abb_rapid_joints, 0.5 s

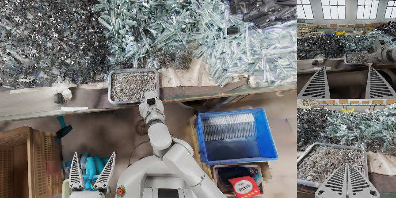R joints -32 3 -40 -88 30 -43 -37, 645 113 26, 79 20 -58, 25 -97 0, 0. L joints 127 -4 -9 -164 -5 18 -5, 340 274 185, 93 4 -36, 4 -100 -1, 119. Camera 360 75 796, 30 3 -95, 3 -100 -2
T_ROB_R: MoveAbsJ [-32.4,2.7,-39.7,-87.9,30.4,-43.5,-37.5], vmax, fine, tool0;
T_ROB_R: g_MoveTo 0.0;
T_ROB_L: MoveAbsJ [127.2,-4.2,-8.5,-163.7,-4.9,17.6,-5.0], vmax, fine, tool0;
T_ROB_L: g_MoveTo 118.9;

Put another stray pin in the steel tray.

T_ROB_R: MoveAbsJ [-32.3,3.1,-39.4,-87.7,30.5,-43.8,-37.9], vmax, fine, tool0;
T_ROB_R: g_MoveTo 15.0;
